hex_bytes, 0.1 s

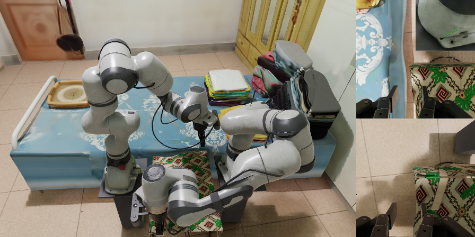R -70 955 456, 0 100 0, -5 0 100, 42. L 132 952 925, 14 99 -1, 4 -2 -100, 42. Camera 1070, 0 65 76, 100 0 0

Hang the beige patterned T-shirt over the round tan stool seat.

8087CC71180080080084D8257BF70E80080080085C
